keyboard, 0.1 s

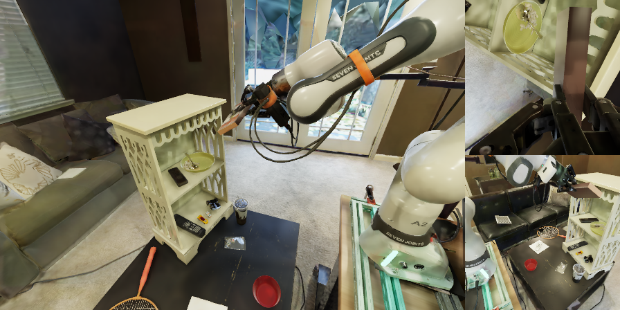R 30 224 681, -65 57 50, -64 -77 5, 19. Camera 967, -2 52 86, 100 4 0

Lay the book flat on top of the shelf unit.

> a8 r16 k1 e1 j3 x19
